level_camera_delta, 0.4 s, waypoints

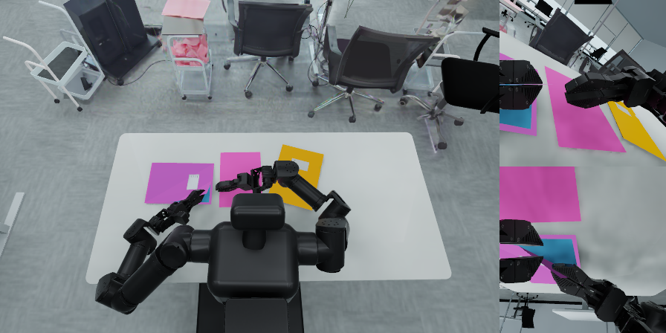R -128 1286 540, -85 53 1, -53 -85 -1, 16. L -211 1290 520, 60 26 76, 36 75 -55, 1. Camera 1353, 1 89 45, 100 -1 0

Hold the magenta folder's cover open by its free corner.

R500501500500500500501 L501505498505500503499
